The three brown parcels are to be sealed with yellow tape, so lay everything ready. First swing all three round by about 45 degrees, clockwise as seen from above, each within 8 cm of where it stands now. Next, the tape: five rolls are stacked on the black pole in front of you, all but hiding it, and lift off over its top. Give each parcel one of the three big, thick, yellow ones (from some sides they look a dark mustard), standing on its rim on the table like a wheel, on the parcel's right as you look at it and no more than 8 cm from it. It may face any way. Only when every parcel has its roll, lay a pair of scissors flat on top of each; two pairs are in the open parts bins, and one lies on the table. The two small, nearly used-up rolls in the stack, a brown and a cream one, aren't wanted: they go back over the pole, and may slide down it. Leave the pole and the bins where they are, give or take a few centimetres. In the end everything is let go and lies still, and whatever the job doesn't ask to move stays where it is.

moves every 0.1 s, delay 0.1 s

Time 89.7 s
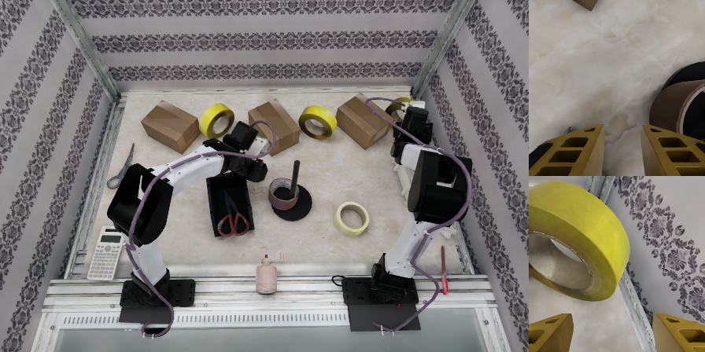C559 R619709424552548571585460465049 L491717388539588529584479451023

R473494472496491508500 L481470506506501496500
R468496463495489510500 L472471508507500496500
R474489476499491508500 L478474505506500496500
R473488477500490508500 L477481502505500498500
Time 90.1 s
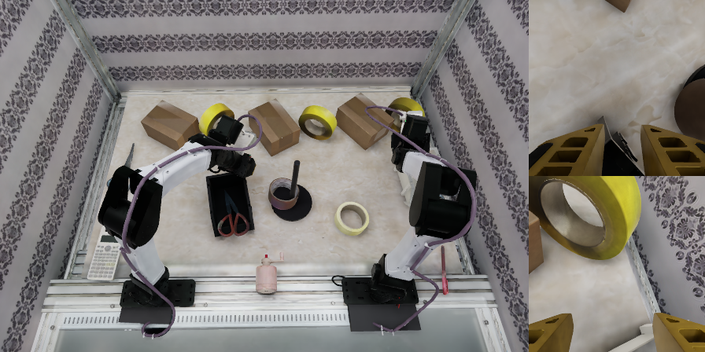C559 R615711414546557568588462472049 L482715390537587531586480453023

R471492474499490509500 L475485500504500498500
R467496465496488511500 L467487500504498499500
R473492475498490509500 L475484502505499498500
R473492475498490509500 L477483503506499498500
